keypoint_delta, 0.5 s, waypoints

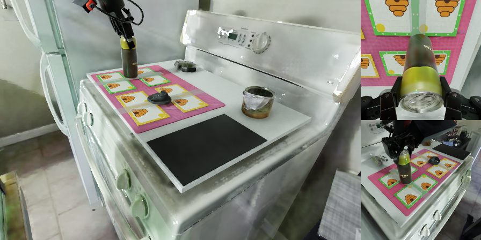R -178 163 750, 26 95 19, -55 -1 83, 57. Camera 348, 2 54 84, 100 -4 0

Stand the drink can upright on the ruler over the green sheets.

R499504496482497531526500465
